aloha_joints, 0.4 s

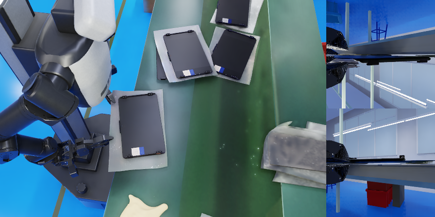R joints 48 -15 24 -76 -86 -10 69, 75 -100 3, 90 44 0, 0 0 -100, 3. L joints 48 26 -22 -79 79 2 -68, 42 99 4, 71 -70 0, 0 0 100, 24. Camera 404 -660 1242, -7 52 -85, 99 14 0
[0.837, 0.446, -0.387, -1.379, 1.373, 0.028, -1.185, 0.26, 0.838, -0.254, 0.415, -1.324, -1.501, -0.169, 1.200, 0.03]

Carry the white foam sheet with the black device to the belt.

[0.868, 0.336, -0.358, -1.358, 1.384, -0.028, -1.193, 0.32, 0.843, -0.216, 0.429, -1.296, -1.509, -0.205, 1.224, 0.00]
